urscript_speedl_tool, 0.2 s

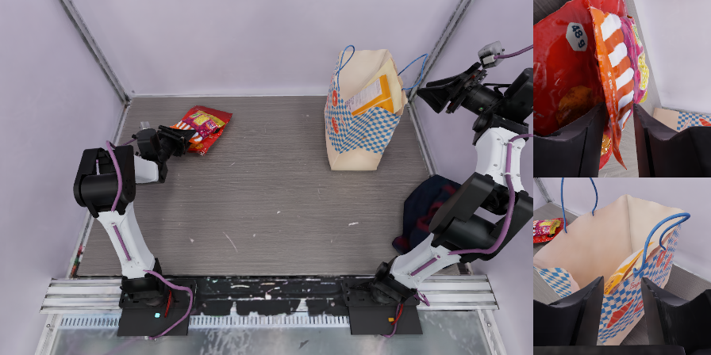R 402 525 559, -66 3 75, 75 7 65, 40. L -280 797 629, 23 33 92, 31 -92 26, 28. Camera 855, -1 87 50, 100 1 0

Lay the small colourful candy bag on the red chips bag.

speedl(in_tool([0.000, 0.000, 0.000, 0.00, 0.00, 0.00]), a=5) # right
rq_move(140) # right
speedl(in_tool([-0.004, -0.015, -0.052, 0.00, 0.00, 0.00]), a=5) # left
rq_move(172) # left
